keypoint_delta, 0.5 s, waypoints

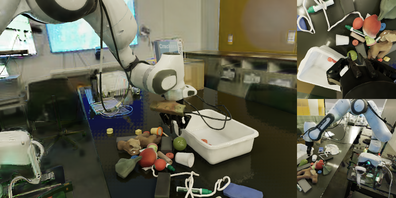R 95 399 780, 5 99 15, -86 -3 51, 34. Camera 528, -2 30 95, 100 7 0

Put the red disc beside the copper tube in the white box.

R480535513490501487487504459
